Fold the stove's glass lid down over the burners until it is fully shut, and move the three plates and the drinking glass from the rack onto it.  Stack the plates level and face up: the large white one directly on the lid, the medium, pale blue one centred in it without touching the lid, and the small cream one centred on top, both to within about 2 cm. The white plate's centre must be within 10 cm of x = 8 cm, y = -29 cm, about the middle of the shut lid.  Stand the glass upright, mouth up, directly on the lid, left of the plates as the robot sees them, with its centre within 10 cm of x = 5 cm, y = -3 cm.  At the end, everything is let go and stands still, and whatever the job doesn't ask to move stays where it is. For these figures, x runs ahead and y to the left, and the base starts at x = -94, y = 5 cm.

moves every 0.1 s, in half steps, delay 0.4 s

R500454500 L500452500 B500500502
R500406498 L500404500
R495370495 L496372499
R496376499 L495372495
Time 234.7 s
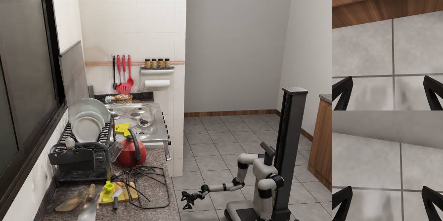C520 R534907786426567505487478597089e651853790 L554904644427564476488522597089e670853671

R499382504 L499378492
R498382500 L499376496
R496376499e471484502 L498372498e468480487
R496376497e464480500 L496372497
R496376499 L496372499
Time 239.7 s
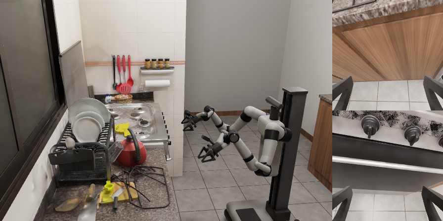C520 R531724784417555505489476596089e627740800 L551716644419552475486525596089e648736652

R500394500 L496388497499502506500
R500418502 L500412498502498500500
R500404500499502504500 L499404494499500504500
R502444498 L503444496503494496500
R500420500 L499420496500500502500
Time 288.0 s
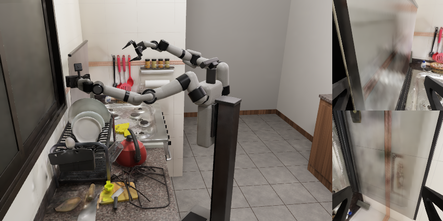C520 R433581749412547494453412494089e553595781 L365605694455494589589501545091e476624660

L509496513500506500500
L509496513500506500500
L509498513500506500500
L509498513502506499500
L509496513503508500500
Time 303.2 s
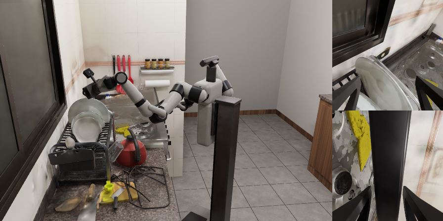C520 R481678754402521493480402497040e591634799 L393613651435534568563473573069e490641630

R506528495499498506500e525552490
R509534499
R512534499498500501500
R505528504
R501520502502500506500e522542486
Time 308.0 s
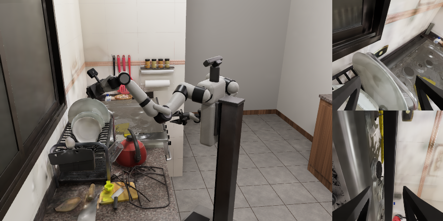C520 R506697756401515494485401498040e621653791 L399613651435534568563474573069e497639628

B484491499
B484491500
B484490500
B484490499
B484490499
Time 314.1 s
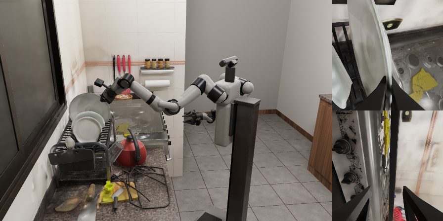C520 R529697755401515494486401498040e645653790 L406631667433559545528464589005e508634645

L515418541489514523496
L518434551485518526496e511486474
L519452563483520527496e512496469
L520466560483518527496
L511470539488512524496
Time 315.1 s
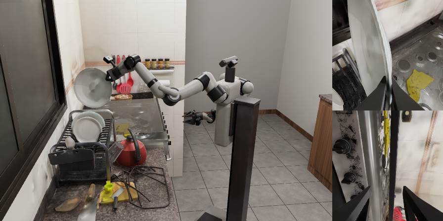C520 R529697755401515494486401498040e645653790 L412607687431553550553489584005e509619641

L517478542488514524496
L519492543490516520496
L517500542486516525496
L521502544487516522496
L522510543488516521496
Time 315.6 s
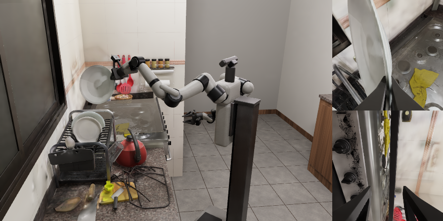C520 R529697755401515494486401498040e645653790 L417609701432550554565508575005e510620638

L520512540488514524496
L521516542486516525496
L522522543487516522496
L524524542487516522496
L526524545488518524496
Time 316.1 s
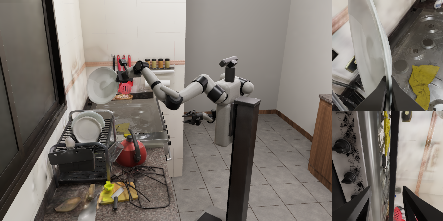C520 R529697755401515494486401498040e645653790 L422616712434548558573524564005e511623635

L525522547486518525496
L523524545486516525496
L525522547488518524496
L526520548488518524496
L525520547488518524496
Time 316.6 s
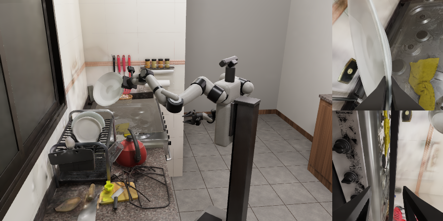C520 R529697755401515494486401498040e645653790 L429629723437547561577541548005e513626633

L525518551490518523496
L529514556491520524496
L529514556491520524496
L529512556491520524496
L526510555491520524496
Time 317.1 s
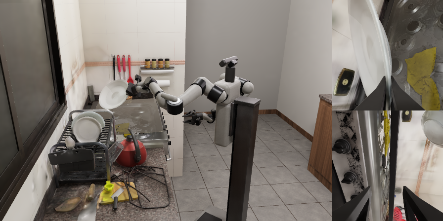C520 R529697755401515494486401498040e645653790 L435644733439548562576557531005e513629634

L527512557491520524496
L525514557491520522496
L522516553491520522496
L522514553491520524496
L519514553491518524496
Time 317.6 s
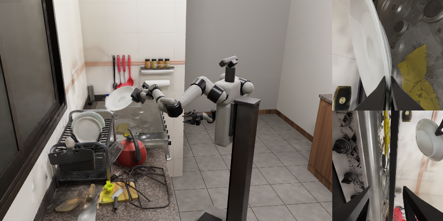C520 R529697755401515494486401498040e645653790 L443657744442548566571570511005e512635638

L523516555491518522496
L526514558491520522496
L522512553491518522496
L511494539498512517496
L507488532498510514496
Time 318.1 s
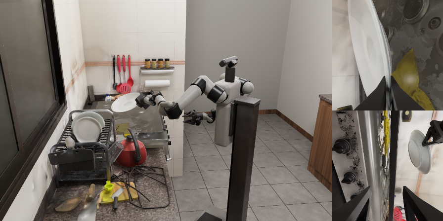C520 R529697755401515494486401498040e645653790 L449670755446550568561578491005e511640644

L505486531498510517496
L508492531498512514496
L510490530498510511496
L503484525500508510496
L500478520501506512496
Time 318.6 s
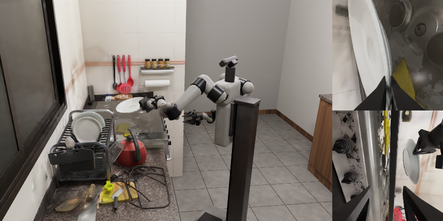C520 R529697755401515494486401498040e645653790 L454679763448551569552583478005e510643649

L500480517501506512496
L503482518500506510496
L503480520502506509496
L503478520503508510496
L499474516504506509496
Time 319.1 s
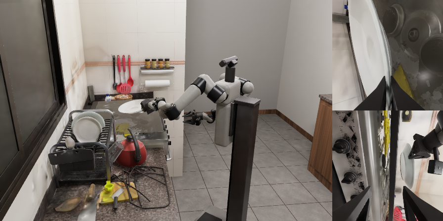C520 R529697755401515494486401498040e645653790 L457683767450552569547584472005e510645653

L497472512503504508496
L494470509505502506496
L494470509505502506496
L496470508505502506496
L496472508505502506496
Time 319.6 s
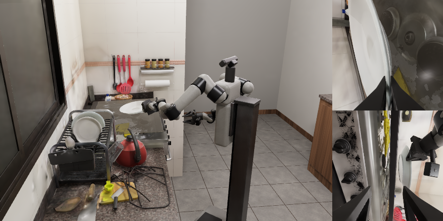C520 R529697755401515494486401498040e645653790 L458685769451552570545584469005e510645654

L496472508505502506496
L496478505504502505496
L498484504
L500492503
hold
hold
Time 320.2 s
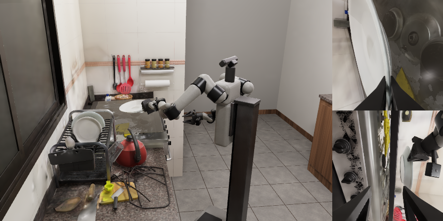C520 R529697755401515494486401498040e645653790 L457683770450550570543585470005e509645654

hold
L492518493498502504496
L486534485493504508496
L487536482494502505496
L491544482493502500496
L492540486494504502496
L490540483492502503496
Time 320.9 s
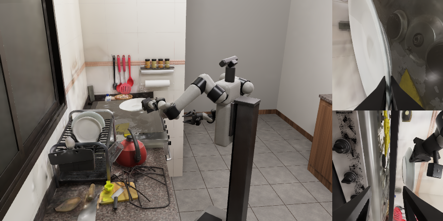C520 R529697755401515494486401498040e645653790 L457682771450548572539587470005e509645654

L495532486494500502496
L498528491
L497524492
L497526492497500500496
L500524493
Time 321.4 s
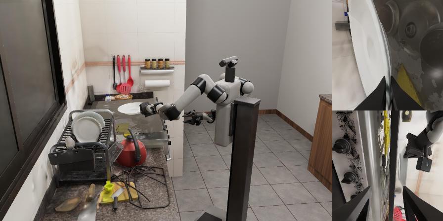C520 R529697755401515494486401498040e645653790 L454689768450549571535587465005e510645654

L502524496
L503526498
L503524498
L504520499496500498516
L505518496496500498516
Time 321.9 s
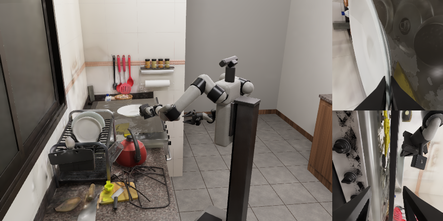C520 R529697755401515494486401498040e645653790 L453692766450549571534587464005e510646654

L505520496496500495514
L506528491495498494500
L506530491495498494500
L507526492495498494500
L504516495496500495500
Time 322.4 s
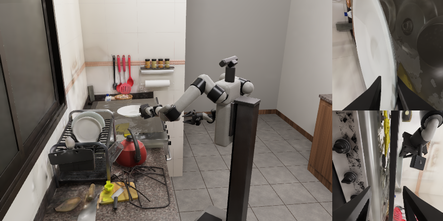C520 R529697755401515494486401498040e645653790 L452691767449547572531588465018e510647654

L504514495
L502512496
L501510494
L500504497
hold
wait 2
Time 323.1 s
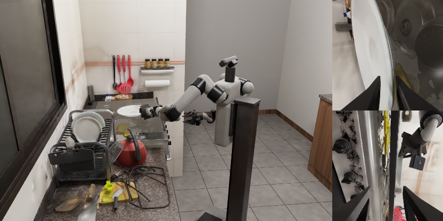C520 R529697755401515494486401498040e645653790 L453692767449547572532588464019e510647654

hold
L513486480
L527472460
L531454447504496499517
L521446444509490496517
L517438445516486491510
L514434445519484488500
L500430440523480488500
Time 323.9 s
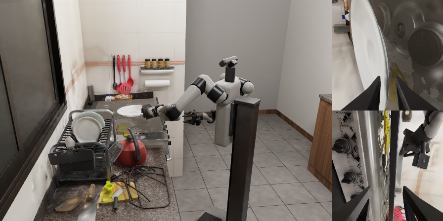C520 R529697755401515494486401498040e645653789 L458690763451549572534587464022e511644650

L496432438525478484500
L488442434525476484500
L483448433525476484500
L481452432525478484500
L483450433527480482500
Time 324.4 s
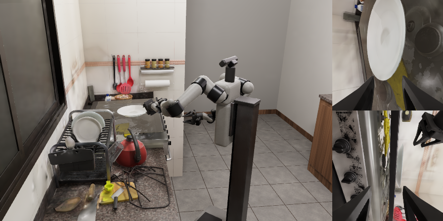C520 R529697755401515494486401498040e645653790 L462676751448544573548586482035e513633637

L480448433528478484500
L479448431526476485500
L481444434526478485500
L481440434526478485500
L480444433525478484500
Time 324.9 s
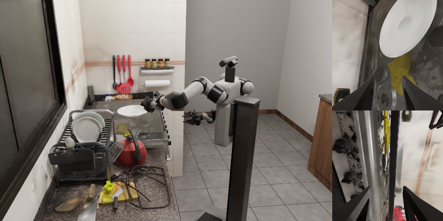C520 R529697755401515494486401498040e645653790 L459665735441538572564575513035e519618627

L480444433525478484500
L480442433526478485500
L480444433526476485500
L475452429524476485500e549466486
L475460429524480485500e546474485
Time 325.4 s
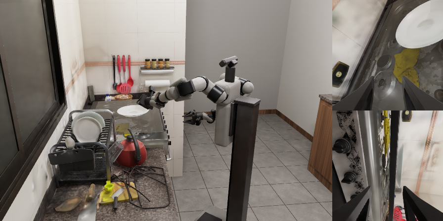C520 R529697755401515494486401498040e645653790 L455654719435533568572556541035e528601623

L479458458518488494500
L481464464518490494500
L477482442519486489500
L478488439517486490500
L474488437516486491500
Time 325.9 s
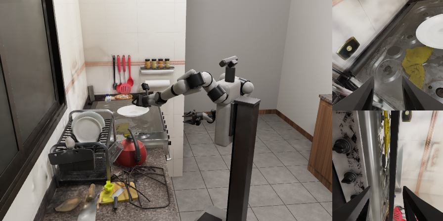C520 R529697755401515494486401498040e645653790 L450646701427531560568534565035e539591621

L474492437519486489500
L470496433516484488500
L471492434517484490500
L471492434519486489500
L472494431517486490500
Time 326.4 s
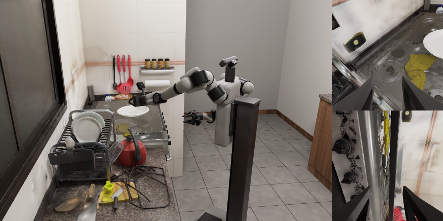C520 R529697755401515494486401498040e645653790 L445643690424529558564516576035e543588620

L472494431516484491500
L473494433519484489500
L474496435516486488500
L473496433516486488500
L473500433518486487500
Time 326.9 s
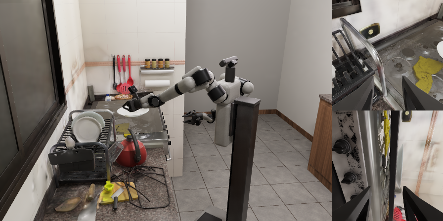C520 R529697755401515494486401498040e645653790 L438644673420530552554496584035e546586619

L472502436516486488500
L468508444515488486500
L467512455515490486500
L467510465513490490500
L483506488506496495500
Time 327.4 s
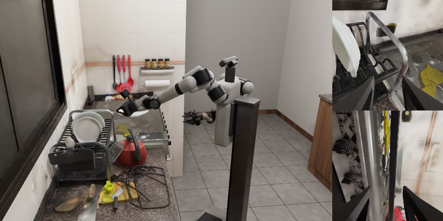C520 R529697755401515494486401498040e645653790 L431644656417531546541477588035e546586619

L484510502505500496500
L479512508
L475514506503498498500
L482516509
L484512505
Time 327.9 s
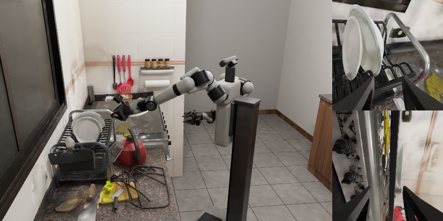C520 R529697755401515494486401498040e645653790 L425646646416533542531466589035e543588620

L484510502500498497500
L484508502
L486508505503498498500
L487508502
L493506500
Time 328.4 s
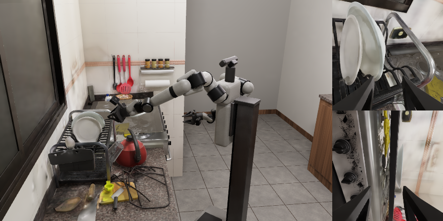C520 R529697755401515494486401498040e645653790 L421648647416533543531464588035e539591620

L496502501
hold
hold
hold
hold
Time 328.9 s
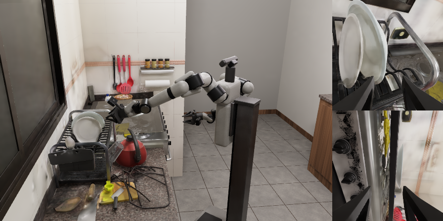C520 R529697755401515494486401498040e645653790 L418650647416533543530462588035e536593621

L474508509499502498500
L456514515497504500500
L465518516
L476524518
L476516515
L474508512
L487510510
L490512507
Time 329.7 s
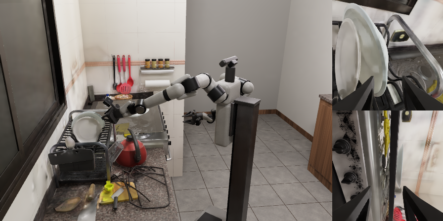C520 R529697755401515494486401498040e645653790 L412652650416533544531462587035e532598622

L489508506
L485506506
L488506507
L488508507
L489508506
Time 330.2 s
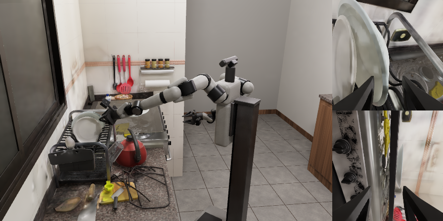C520 R529697755401515494486401498040e645653790 L407654652417533544531462587035e528602623

L494504505497500500465
L498502501496500498465
L500500500497500500479
L501496504500502500495
L501496504500502500495
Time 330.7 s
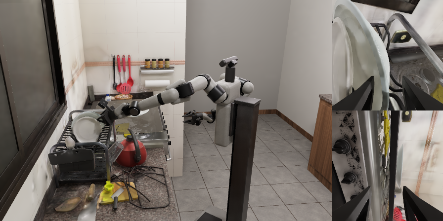C520 R529697755401515494486401498040e645653790 L404655653417533544531462587029e525605624

L501496504500502500495
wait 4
L500478507
L498460514
L501432522
L501410532
L504392539503502508495
L504386539503502508495
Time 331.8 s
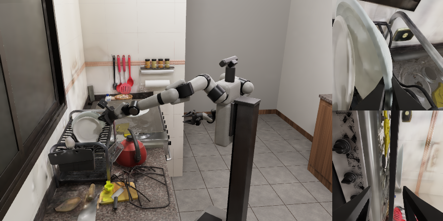C520 R529697755401515494486401498040e645653790 L404655653417536543529463588007e525604624

L509386546503504508494
L511384539500502507495
L515402536497504510495
L519410539494506512495
L523430545489512516495
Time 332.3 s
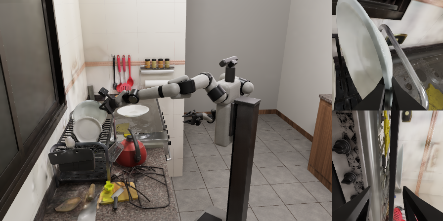C520 R529697755401515494486401498040e644653790 L406639661418538544531464588007e528599624

L527442550484516519495
L529456553481520521495
L530460557481522524495
L532464561479524525495
L532466561479524525495
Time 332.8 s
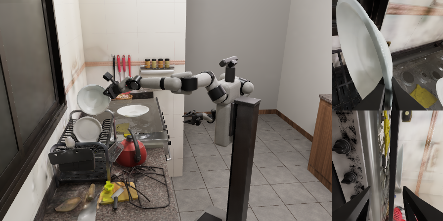C520 R529697755401515494486401498040e645653790 L411623673420536548540472587007e530595623

L532470561481524524495
L532470561482524526495
L532476563482526526495
L530484565479526525494
L525502564479526523495
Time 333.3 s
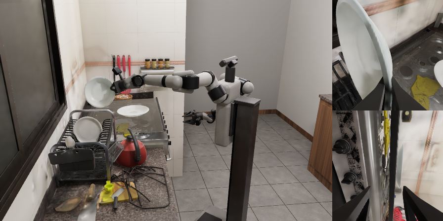C520 R529697755401515494486401498040e645653790 L419620687425535556559498580007e532593623

L524516567481526521495
L516510548491518514495
L515514546492516513495
L515518551487520520495
L513516545489518516495
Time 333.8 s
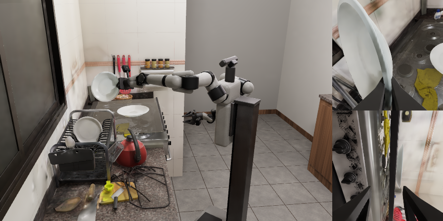C520 R529697755401515494486401498040e645653790 L425621701431534564572526564007e531594623

L519524556490520513495
L517524557486520518495
L517518550490518513495
L519526553490520510495
L516528552485520516495
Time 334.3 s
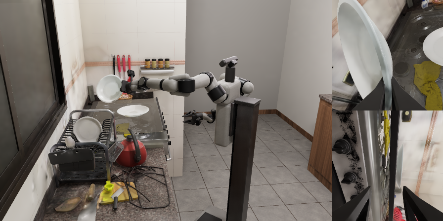C520 R529697755401515494486401498040e645653790 L429630712437536569577543547007e526599625

L513524545488516514495
L517530550488518511495
L518532554485522516495
L516524548490518513495
L516528548488518511495
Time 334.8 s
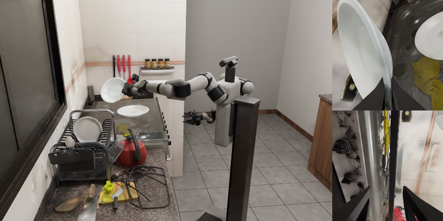C520 R529697755401515494486401498040e645653790 L432638722443539573577556530007e521605628

L515532551484520515495
L515528544488516511495
L516532545488516511495
L514536549484520515495
L513530545488516511495
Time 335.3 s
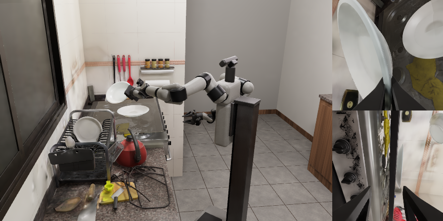C520 R529697755401515494486401498040e645653790 L436647734450543576573568510006e517613632

L519534549487518510495
L515534551484520515495
L515524544488518511495
L522524553488520511495
L519528556485522516495
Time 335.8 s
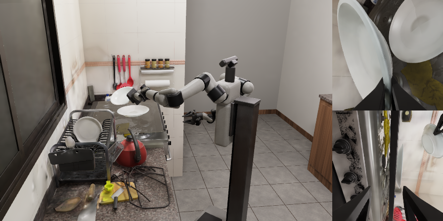C520 R529697755401515494486401498040e645653790 L439657744456549576566575490006e512620637

L517524550490518513495
L521524549490518510495
L516522548487518512495
L516522545487518512495
L518506534495514506495
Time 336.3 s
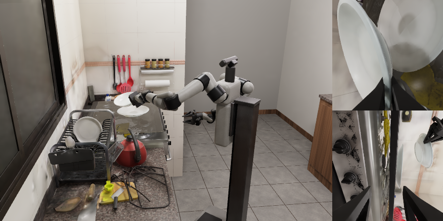C520 R529697755401515494486401498040e645653790 L441667754461555574554579470006e509627645

L512502526496512505495
L506502525494510509495
L509508526493510508495
L513506525495510504495
L511500522498510504495
